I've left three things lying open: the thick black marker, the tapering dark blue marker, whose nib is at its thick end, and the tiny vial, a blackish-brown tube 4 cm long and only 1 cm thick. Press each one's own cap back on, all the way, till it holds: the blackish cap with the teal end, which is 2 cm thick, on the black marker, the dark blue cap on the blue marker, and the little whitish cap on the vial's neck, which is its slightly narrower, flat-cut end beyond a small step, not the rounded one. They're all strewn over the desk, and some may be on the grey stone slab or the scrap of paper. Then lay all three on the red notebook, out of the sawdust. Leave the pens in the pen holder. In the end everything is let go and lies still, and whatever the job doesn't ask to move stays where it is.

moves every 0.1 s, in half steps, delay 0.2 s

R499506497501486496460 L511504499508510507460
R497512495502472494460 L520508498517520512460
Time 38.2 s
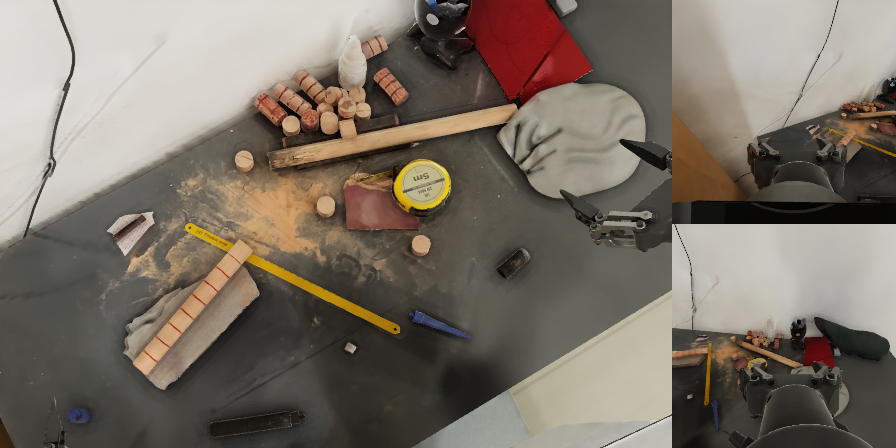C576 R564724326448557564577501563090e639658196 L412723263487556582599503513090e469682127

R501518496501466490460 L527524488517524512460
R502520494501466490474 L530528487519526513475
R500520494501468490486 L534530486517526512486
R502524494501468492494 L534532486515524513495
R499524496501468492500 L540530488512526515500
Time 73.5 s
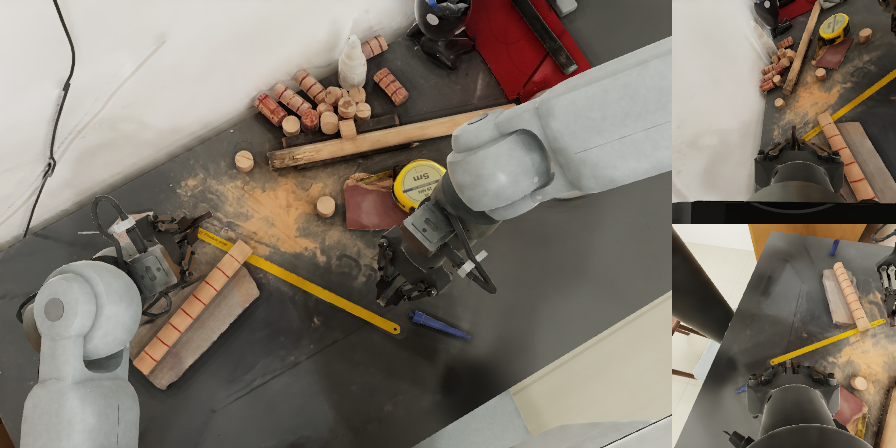C576 R510766295468590470434501575012e603637324 L453767321522580556546542422010e435716193

R506476544499524502490 L577472509520516504490
R508476547499524502490 L580470512522518505490
R506476546499522502490 L577474510522518505490
R505476548501524503490 L575474508522518503490
R506476551501526503490 L577474509522518505490
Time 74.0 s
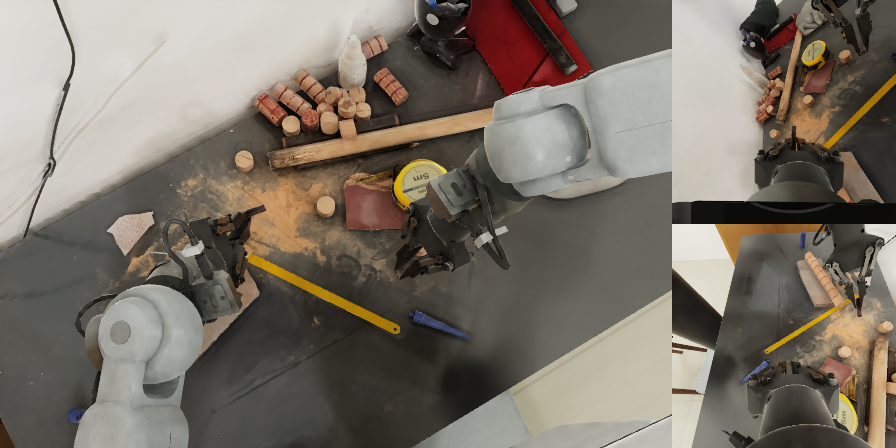C576 R515763303464590475452505587012e613635319 L471763323526572564533556424010e439717188

R505476544499524502490 L569476508518516504490
R502476545499524502490 L571474509518516502490
R501476549501524503490 L573474509522516505490
R501478547501522503490 L572476505520516504490
R500478544501522503490 L570476506518516502490
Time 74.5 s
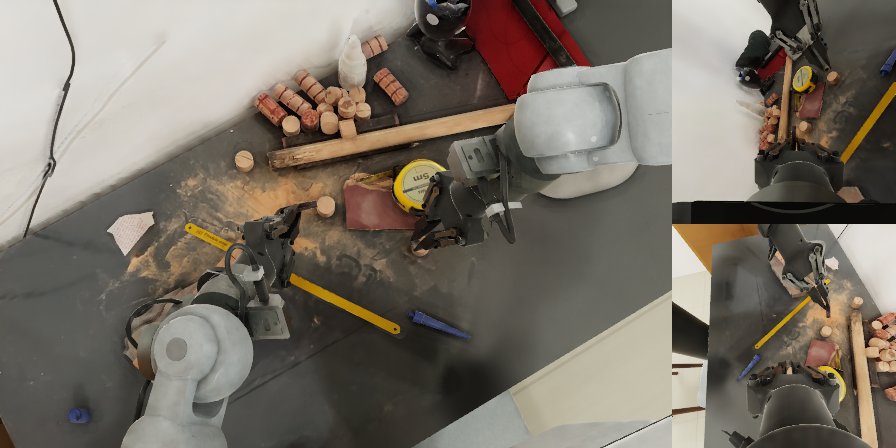C576 R520760312462590481472508596012e620635314 L487760324532563571520569430010e441718186

R499478542502522501490 L563476508518516504490
R498480539502520501490 L559480507516514503490
R493480529501514503490 L542482506514510502490
R489482526501512503490e497484501 L534484505512508502490
R486484525503512503490e494482504 L530486504510508501490
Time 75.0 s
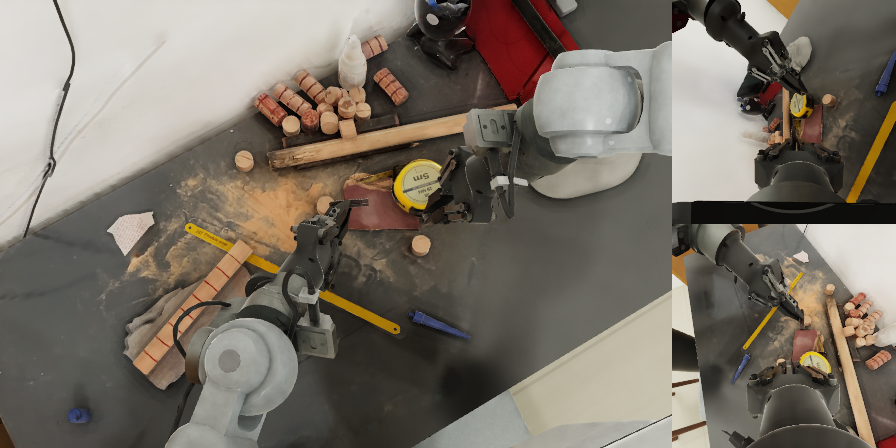C576 R522758319461591487489510599012e624634311 L501758325539555574509578438010e443718186

R487486521503508503490 L528486505508508501490
R487486515501506503490 L523486506508506501490
R487488515 L518484508508504501490
R486488516503504503490 L517486506506504500490
R486486516503506503490e489482507 L515484505506504500490
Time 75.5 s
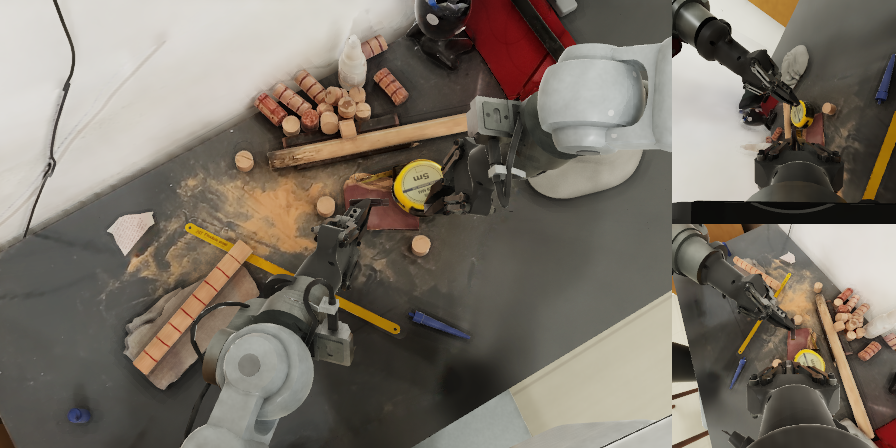C576 R523758321460591489497511599012e624632311 L507757325542551575505581442010e444718186

R487486515501506503490e487478508 L516484508506504500490
R487488515 L516484508506504500490
R485488514 L511484506506504500490
R488490511 L506486506
R489490509 L503488505
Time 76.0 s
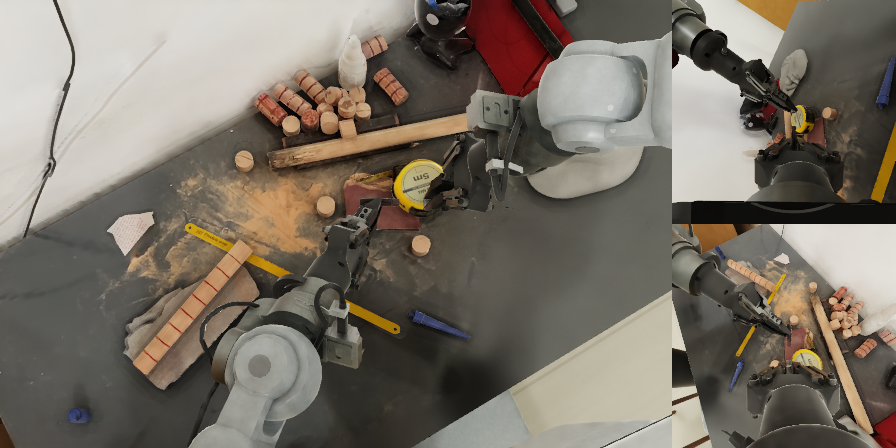C576 R522757323460591491501511599012e623630312 L510757325544549575503583444010e444719186

R487490508 L503486505
R487488508 L503486505
R489492507 L503486505
R492494506 L501488504
R495496503 L501492503
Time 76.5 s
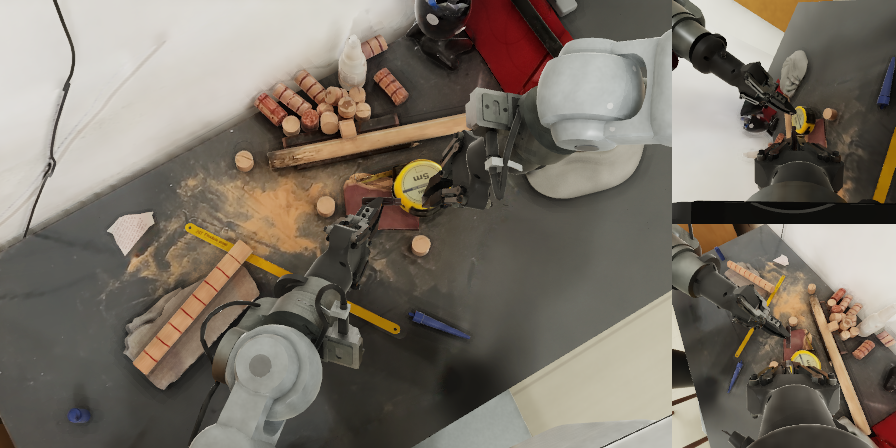C576 R521756324459591491501510599012e623630312 L510756325544549575503583445010e444719187

L499496502
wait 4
R497500501 L504498499
R494502500501500503490 L506498500499500497490
R489502501 L511500499
R491504497 L513500500
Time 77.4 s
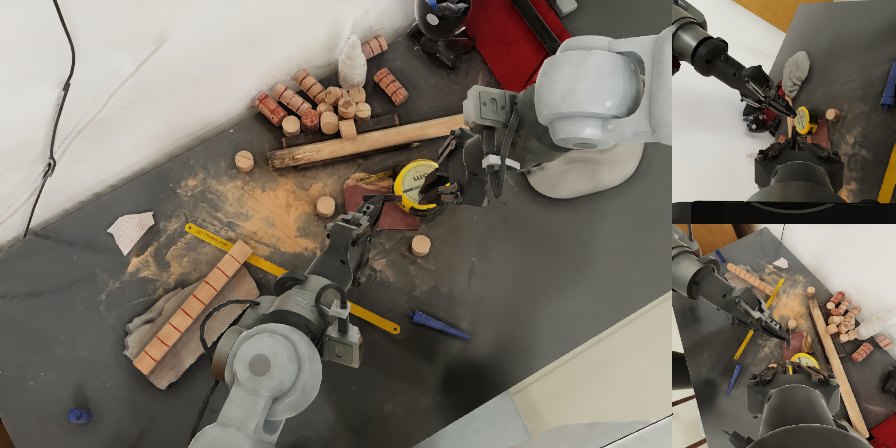C576 R520755325458590492501509600012e622630313 L510755325544548576503584445010e444719187

R491502497e479486514 L515502499
R491504497e476482515 L515502499
R494504500 L513504498
R492504499 L515502499
R492502499 L515502499
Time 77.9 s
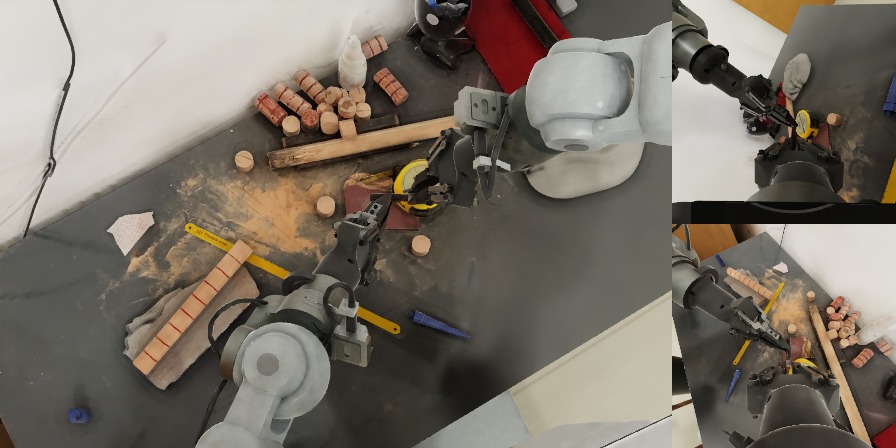C576 R517756324457590492501509600012e619628315 L513755326544548576503583445010e445719187

R491502497 L520500496
R486500498e479486512 L524498497
R484500497e475484513 L528498497
R487496496 L529494495
R487494496 L525492494
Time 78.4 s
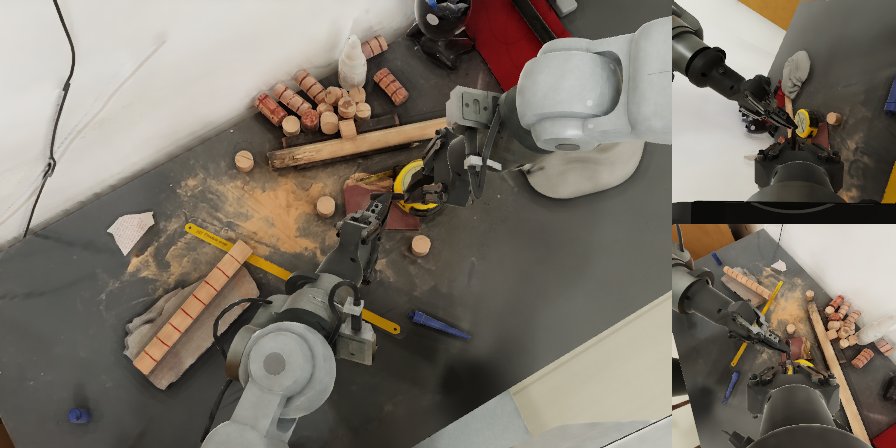C576 R516757325459591493502509600012e616627316 L513756326542549576503583445010e446720188

R491494495 L521492494
R497494495 L515492494
R502494494 L510492495
R501494496 L508494496
R505496497e501488498 L503496497
